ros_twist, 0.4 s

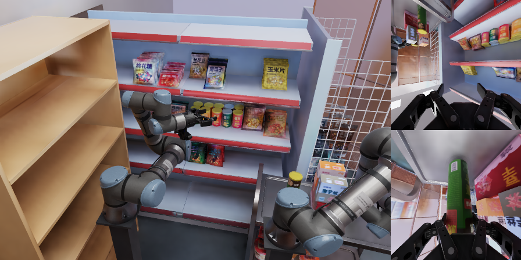R 383 -808 210, 89 12 -44, -14 99 -1, 67. L 401 4 559, 68 -73 -11, 73 68 0, 88. Camera -843 -132 1272, 83 14 -54, 17 -99 0

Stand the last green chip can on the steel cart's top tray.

right_twist: {linear: {x: 0.000, y: 0.002, z: -0.010}, angular: {x: 0.00, y: 0.00, z: 0.00}}
right_gripper: {position: 0.028}
left_twist: {linear: {x: 0.000, y: 0.000, z: 0.000}, angular: {x: 0.00, y: 0.00, z: 0.00}}
left_gripper: {position: 0.087}
